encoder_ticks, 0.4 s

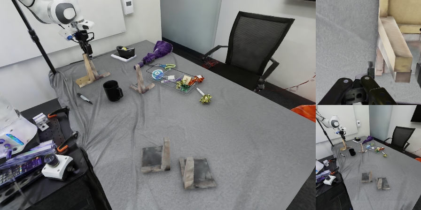R joints 35 16 1 -125 1 143 30, 451 338 173, 0 3 -100, -7 100 3, 56. Camera 263 -713 611, 40 62 -68, 81 -59 -6
2450,2231,2061,623,2060,3672,2389,56

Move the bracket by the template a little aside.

2456,2234,2057,626,2058,3670,2394,56
